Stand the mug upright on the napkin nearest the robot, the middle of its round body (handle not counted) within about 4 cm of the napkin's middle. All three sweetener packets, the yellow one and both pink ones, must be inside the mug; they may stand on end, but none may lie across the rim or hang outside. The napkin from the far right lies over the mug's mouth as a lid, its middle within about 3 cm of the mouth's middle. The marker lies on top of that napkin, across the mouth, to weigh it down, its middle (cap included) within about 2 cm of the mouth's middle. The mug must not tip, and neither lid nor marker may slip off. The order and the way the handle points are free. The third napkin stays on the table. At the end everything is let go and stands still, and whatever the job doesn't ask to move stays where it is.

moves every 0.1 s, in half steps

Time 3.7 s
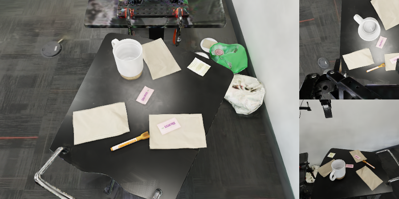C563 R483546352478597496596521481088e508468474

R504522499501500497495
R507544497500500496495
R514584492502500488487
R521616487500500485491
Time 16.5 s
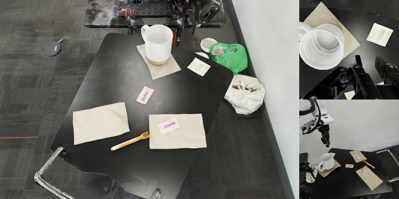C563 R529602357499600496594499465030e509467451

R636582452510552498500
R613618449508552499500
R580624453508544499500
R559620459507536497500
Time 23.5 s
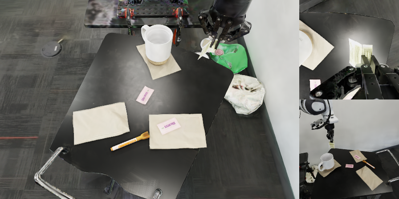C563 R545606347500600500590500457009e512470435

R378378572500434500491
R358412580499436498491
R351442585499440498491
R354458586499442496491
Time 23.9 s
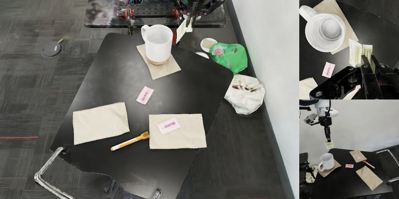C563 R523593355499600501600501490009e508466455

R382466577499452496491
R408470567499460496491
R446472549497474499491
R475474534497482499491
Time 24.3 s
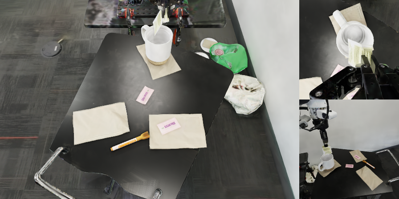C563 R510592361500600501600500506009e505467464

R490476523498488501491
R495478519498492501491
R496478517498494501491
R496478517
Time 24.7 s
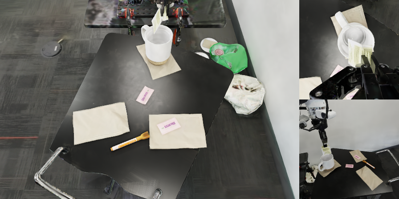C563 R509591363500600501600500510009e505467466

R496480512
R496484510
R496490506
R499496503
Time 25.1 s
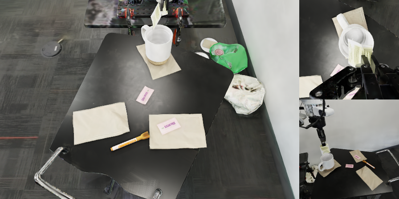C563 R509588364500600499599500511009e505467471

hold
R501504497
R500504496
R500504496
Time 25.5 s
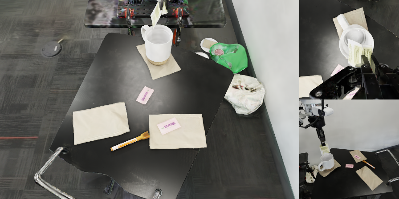C563 R509588365500600499599500511009e506467471

R502504495
R502504495
R502504495
R502504495
R502502495
R501500493
R501498493
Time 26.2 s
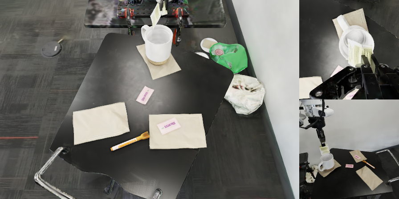C563 R509589365500600500599500511009e506467471

R501498493
R502498495
hold
hold
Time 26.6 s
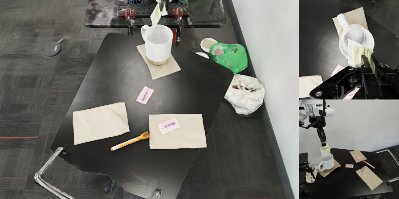C563 R509589364500600500599500511009e506467469

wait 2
R499524498
R496546495
R496578495
R496602500
R491616504
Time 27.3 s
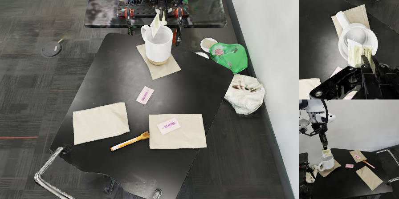C563 R509598363500600499599500511009e506467462

R488622507
R488610509
R488598509
R490566508
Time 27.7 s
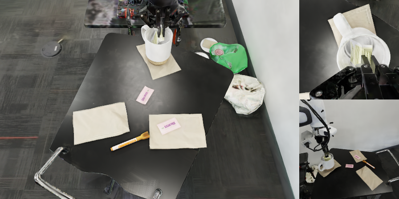C563 R508613364500600500599500510009e505467449

R491536506
R493514503
R493500503
R492496501
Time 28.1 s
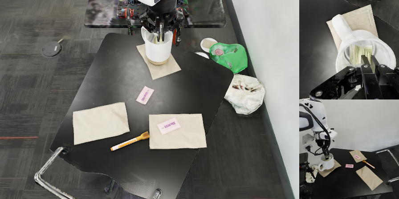C563 R508617364500600501600500510009e505468444

R492496501
R493496503
R493498505
R496498506
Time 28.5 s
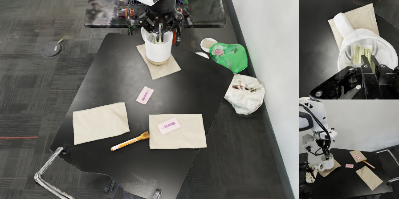C563 R507617364500600500599500511009e505468444

R499498507
R500496504
R500496504
R501496502
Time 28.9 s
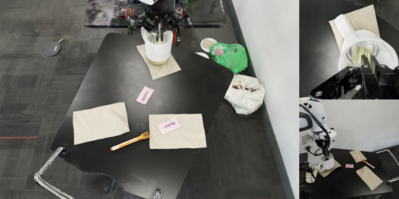C563 R507617364500600500599500511009e505467445

hold
hold
hold
hold
hold
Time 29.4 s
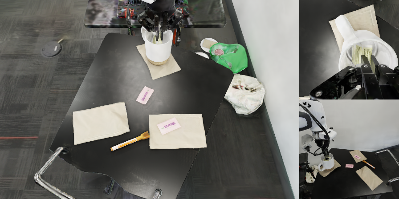C563 R507616365500600499599500511009e505467445

R502500499500500500514
R502500499500500500512
R502500499500500500512
hold
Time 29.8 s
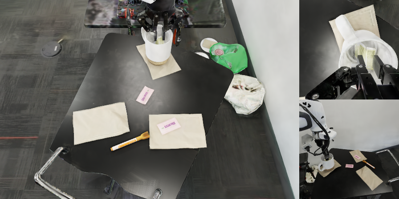C563 R507616365500600499599500511021e505467445

hold
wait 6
R500474500
R500446500
R499416477502498499500
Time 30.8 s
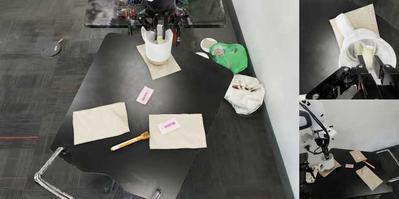C563 R507614364500600499599500512021e505467447

R499392455502496499500
R500416409502490499500
R499452373502484499500
R498490348506480500500
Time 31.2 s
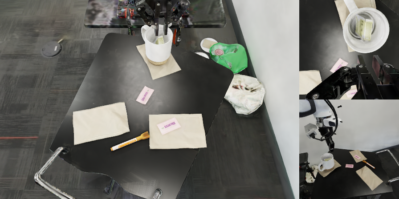C563 R507600352500600495599501516021e505467450

R496522334511480500500
R496544323511478500505
R497556318511478500505
R497574320511478500506
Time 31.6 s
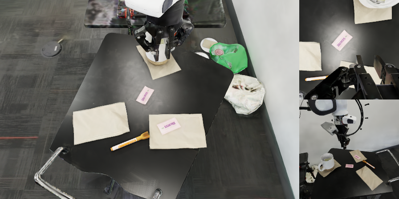C563 R507601329500600495597501525026e505471431

R498588327511478500500
R496606338511478500500
R496618351511478500500
R496612377510482498500
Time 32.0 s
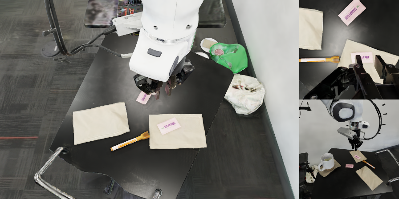C563 R507612308499600497594502535028e505482410

R496600398508484499500
R497570432508490499500
R496544458506494498500
R498524479506496498500
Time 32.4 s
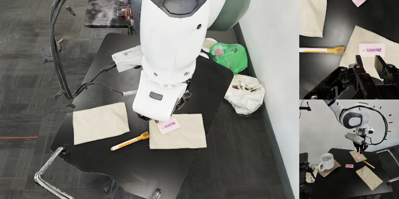C563 R507621298499600497592502539028e505491399

R499514492506496498500
R499512498507498497500
R500514500507498497500
R499514498506498498500
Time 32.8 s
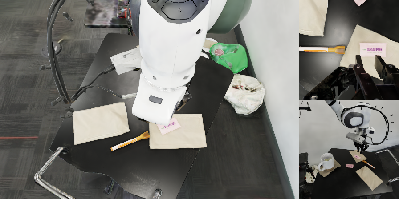C563 R506621297499600499592501540028e505492399

R501514497
R501510497
R502504499
hold
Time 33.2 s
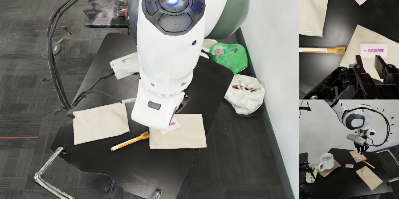C563 R506623297500600500591500541028e504494397

R503496501
R501496502
R501496502
R500496504
R500496504
R500496504
R500498504
R500498504
R500522500
R501548497
R503576497
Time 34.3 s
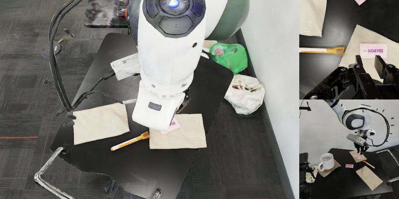C563 R506625297500600501591500541028e504495396

R501598493
R503596490
R502584488
R500554485
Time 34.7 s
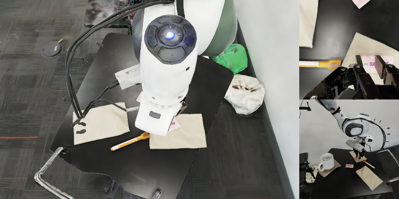C563 R507637300500600503591499541028e504500392

R499530481494500500500
R500514478494500500500
R498508479494500500500
R499508481494500500500
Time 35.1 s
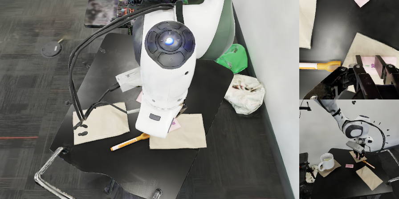C563 R507638299500600502591499541028e504501391

R500510483
R499510487
R499510492
R500508494
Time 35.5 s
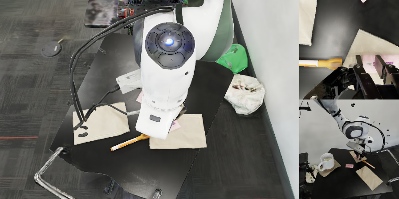C563 R507639297500600500591500541028e504502391

R499504496
hold
hold
hold
hold
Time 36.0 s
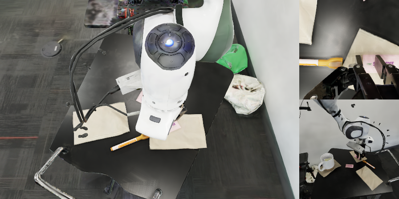C563 R507639297500600500591500541028e504502391

R500502500500500500472
R500502500500500500472
R499502503500500500475
R498504505502500499485
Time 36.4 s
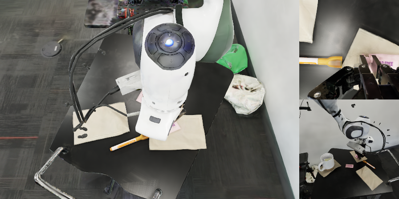C563 R507639296500600499591500541015e504502391

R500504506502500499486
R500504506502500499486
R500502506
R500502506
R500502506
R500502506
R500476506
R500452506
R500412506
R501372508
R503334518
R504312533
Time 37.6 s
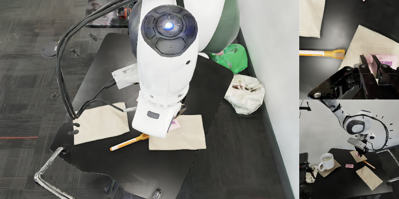C563 R506628296500600500591500541015e503497395

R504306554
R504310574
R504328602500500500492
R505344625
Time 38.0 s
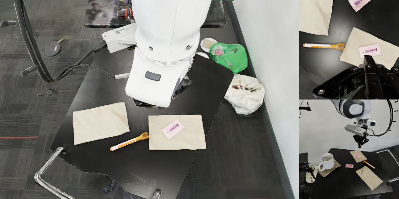C563 R505605301500600500591501541000e503484407

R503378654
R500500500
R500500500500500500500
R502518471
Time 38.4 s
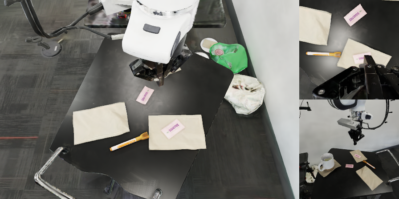C563 R505598310499600500591501541000e504478417

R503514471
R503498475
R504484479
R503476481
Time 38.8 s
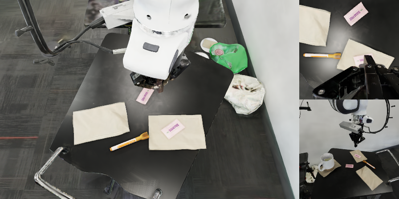C563 R505602309499600502591500541000e503480413

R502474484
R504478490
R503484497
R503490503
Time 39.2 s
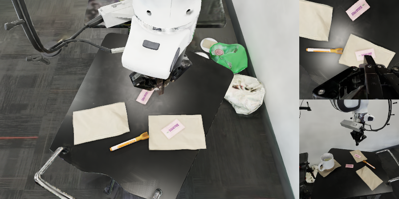C563 R505599306499600499591501541000e503480413

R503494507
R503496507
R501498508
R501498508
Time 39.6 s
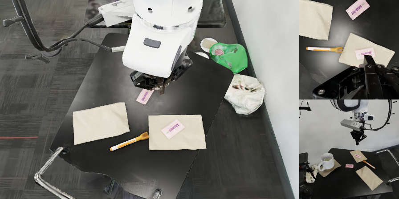C563 R505598306499600499591501541000e503480414

R500500511
R499500509
R499500509
R500500504
hold
